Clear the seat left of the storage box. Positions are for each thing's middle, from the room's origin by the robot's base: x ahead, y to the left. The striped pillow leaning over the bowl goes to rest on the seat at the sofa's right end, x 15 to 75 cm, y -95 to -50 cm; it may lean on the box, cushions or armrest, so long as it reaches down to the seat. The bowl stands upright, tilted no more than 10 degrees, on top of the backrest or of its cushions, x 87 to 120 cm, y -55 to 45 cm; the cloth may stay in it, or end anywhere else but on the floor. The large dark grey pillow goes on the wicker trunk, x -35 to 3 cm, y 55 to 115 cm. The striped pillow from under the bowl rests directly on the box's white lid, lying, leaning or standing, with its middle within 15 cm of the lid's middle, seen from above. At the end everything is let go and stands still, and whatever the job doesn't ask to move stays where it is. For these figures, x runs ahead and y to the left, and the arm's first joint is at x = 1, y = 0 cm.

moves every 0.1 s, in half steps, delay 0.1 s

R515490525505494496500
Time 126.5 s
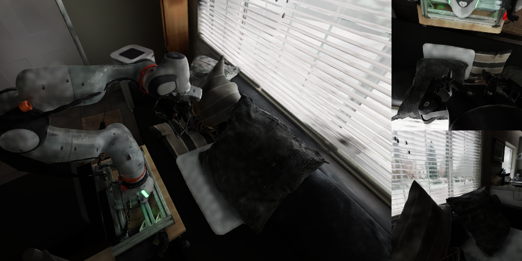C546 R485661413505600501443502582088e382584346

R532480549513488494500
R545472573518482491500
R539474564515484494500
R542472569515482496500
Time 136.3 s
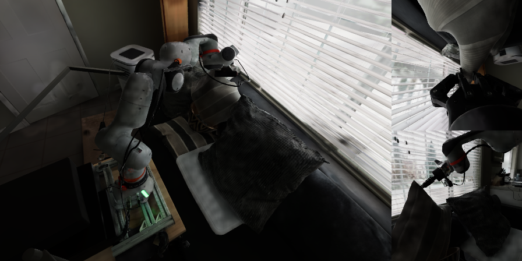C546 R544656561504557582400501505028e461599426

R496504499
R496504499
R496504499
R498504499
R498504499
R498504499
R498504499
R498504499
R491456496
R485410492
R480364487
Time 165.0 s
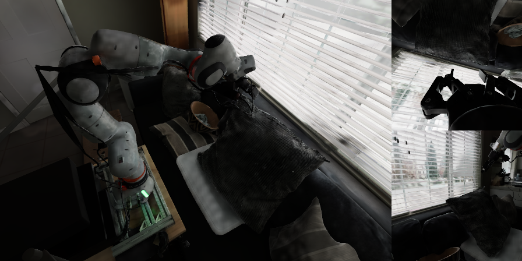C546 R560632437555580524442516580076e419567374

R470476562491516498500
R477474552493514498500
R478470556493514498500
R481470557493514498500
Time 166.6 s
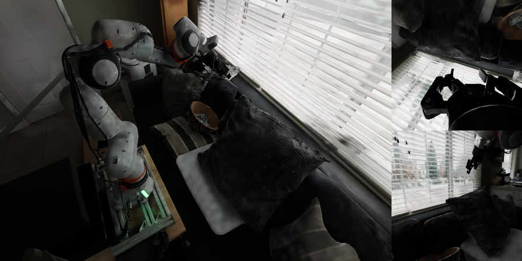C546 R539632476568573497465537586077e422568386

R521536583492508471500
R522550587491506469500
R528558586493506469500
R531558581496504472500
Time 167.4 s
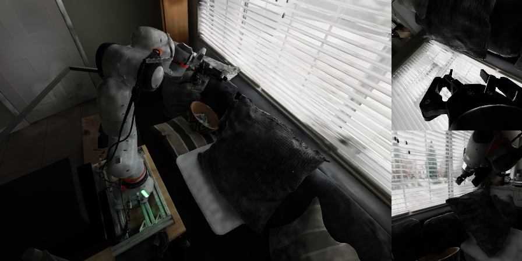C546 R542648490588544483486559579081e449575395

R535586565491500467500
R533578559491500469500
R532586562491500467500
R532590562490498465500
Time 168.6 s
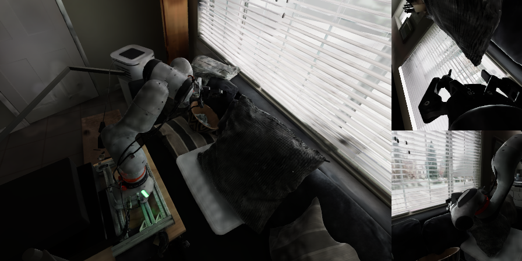C546 R552681503598494480518574565086e470608426

R511554547495498476500
R510544543496498478500
R509538541496496478500
R507536540494496479500
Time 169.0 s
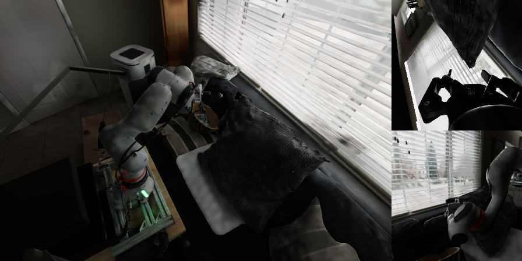C546 R554687506597485480524574563086e470618432

R504536536495496481500
R501532535495496483500
R499530534496496485500
R499528534496496485500
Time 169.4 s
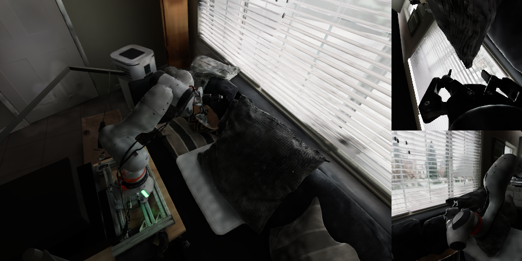C546 R555691507596480480529574561086e470625435

R499526534496496485500
R498522532496496487500
R496518530497496488500
R495512526497494490500
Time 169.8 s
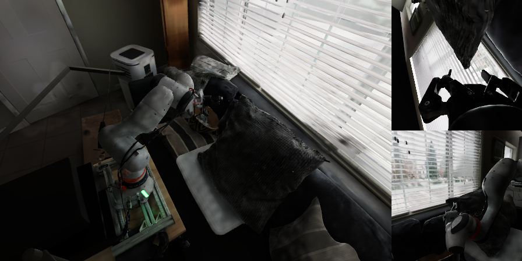C546 R556693508595476479531573560086e470629437

R495510526497494490500
R494508524495494491500
R492508525495494491500
R491510521496496493500
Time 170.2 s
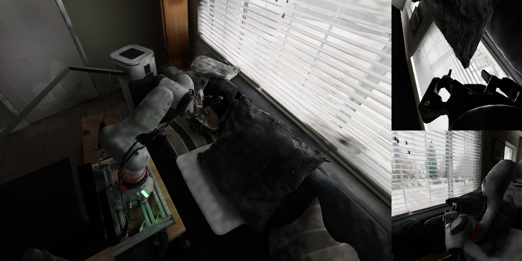C546 R556694510595474481532573560086e469631438

R494508514
R498504507
hold
R504496499
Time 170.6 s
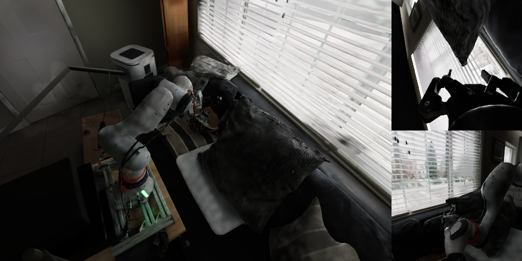C546 R555695512594472482533573560086e468634439

R504496499
hold
hold
hold
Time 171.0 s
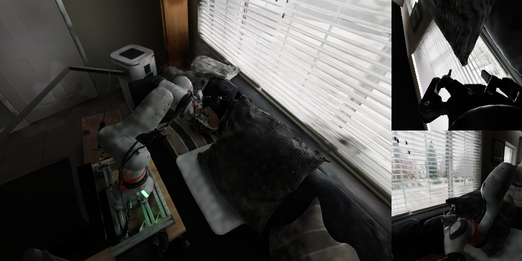C546 R555694512594471482534573560086e469634439

hold
R525494493
R549486488
R573478486
R587476486
R588476488
R576478491502498506500
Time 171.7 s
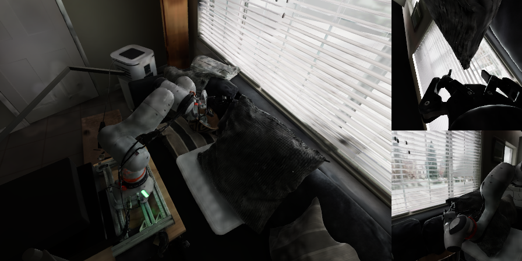C546 R566691509593470481536572559086e471634437

R562482497502498506500
R540488503502498506500
R531490506500496506500
R528492505499496504500
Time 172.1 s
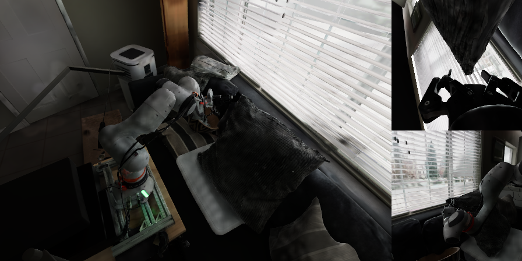C546 R573689507593471480536572559086e473634435

R528494503
R530494502
R530494502502496506500
R530494502502496506500
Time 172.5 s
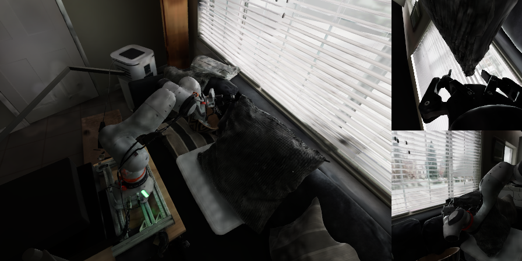C546 R576688507593470480536572559086e474634435

R528494503502496506500
R526496503
R519498503499496504460
R514500504499496504460
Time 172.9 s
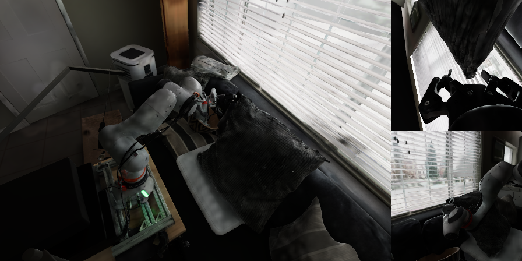C546 R579687506593471480536572559083e474634435

R510502506499496504460
R508502506501496504460
R508502506501496504460
R507500504501498504460
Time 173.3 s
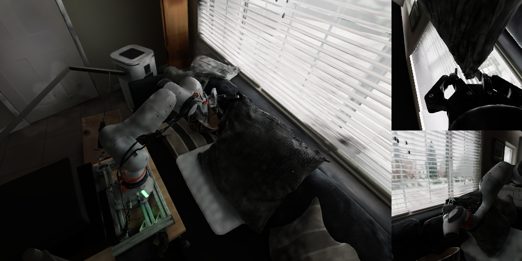C546 R579687507594471480535573559047e475634434

R507498502501498502460
R504498501501498502462
R501500502501498502471
R499500502501500502475
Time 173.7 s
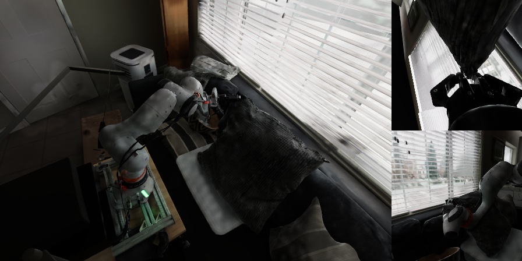C546 R580687507594472481534573560025e475634434

R498498501500500500475
R498498501500500500475
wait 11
R497456476509506495490
R494416450518512491490
R494378425525518487490
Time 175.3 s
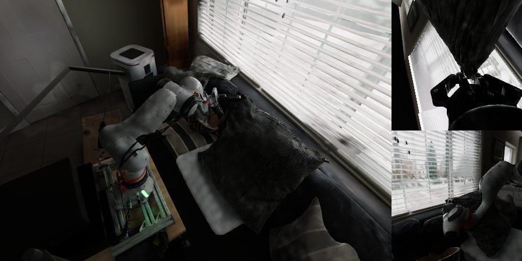C546 R580685506594472479535571561025e475631433

R491354407529522484490
R488346397531524483490
R484348390533526483490
R480356383533526483490
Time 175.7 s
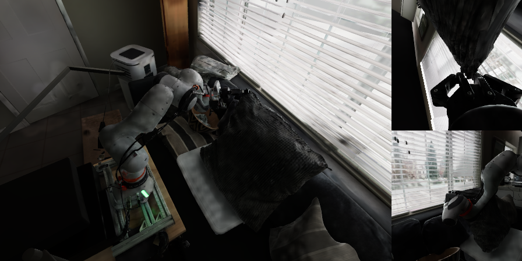C546 R581664495589470466545559567025e474619430

R477364380533526485490
R475370374533526485490
R475372372533526485490
R474376368533528485490
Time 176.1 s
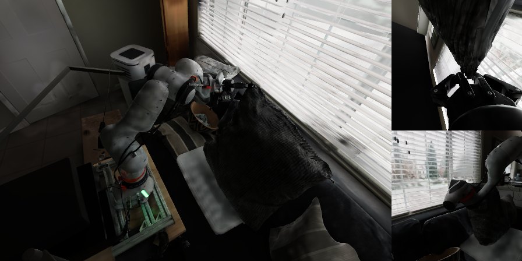C546 R581645479583472451556545569025e471606423

R473380366533528485490
R472384364534528486490
R472388362534528486490
R471392361532528489490
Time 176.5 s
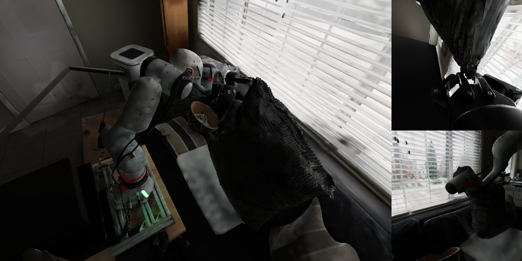C546 R580628462575477438566530568025e468595415

R473394358532526489490
R473398358533524491490
R475402359532520495490
R480408360533516499490
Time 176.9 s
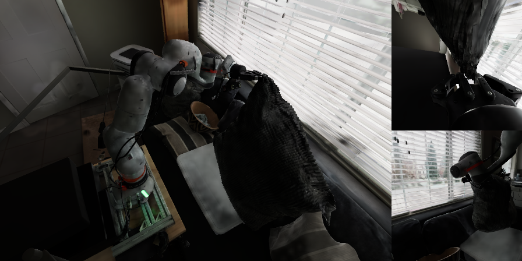C546 R578613441566486426575517564025e462585405

R484410361534512501490
R486408361534508501490
R488408360532506503490
R489406364532504503490
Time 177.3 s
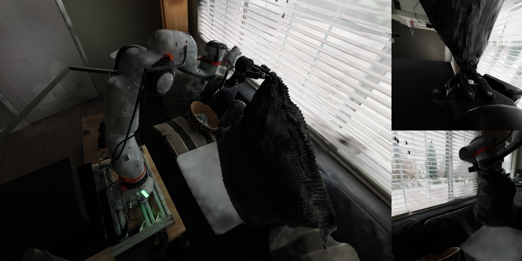C546 R578601421562500421578507562025e453576394

R492402367531502506490
R493396377532496510490
R494394388533490514490
R492400419531480516490
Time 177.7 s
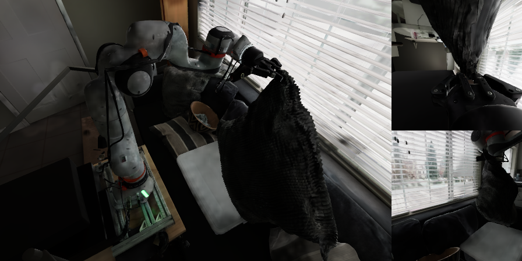C546 R579588402562517423578499563025e440570384

R491408446530470517490
R491420475524462518490
R493426491521458517490
R494432502517456518490
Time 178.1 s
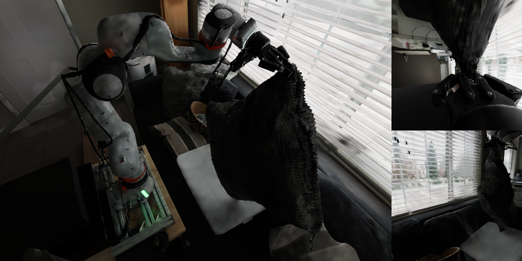C546 R578578396571536440566493575025e428567376

R497436505515456517490
R497442511515454517490
R495446518514454515490
R492450529514452515490
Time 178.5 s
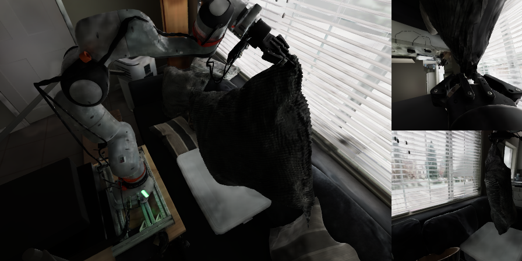C546 R577572397579549463548489587025e421567371

R489452536514450515490
R487456541512452513490
R487460541510456512490
R488464539507462509490
